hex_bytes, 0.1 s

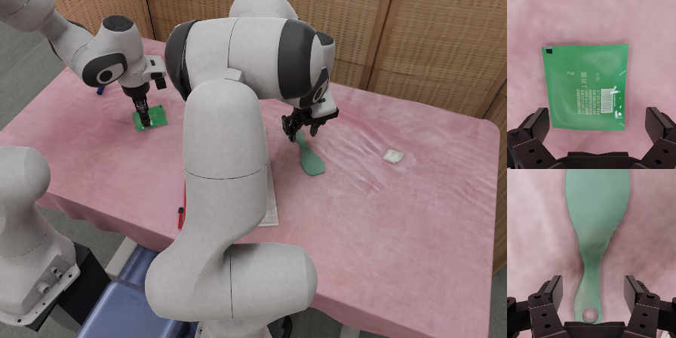R 143 901 805, -2 100 1, -93 -1 -36, 55. L -328 900 888, -4 100 9, 33 9 -94, 85. Camera 943, 0 80 60, 100 0 0

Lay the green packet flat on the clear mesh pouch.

8027FD81B80B80C8275A57F77F0828800800800016
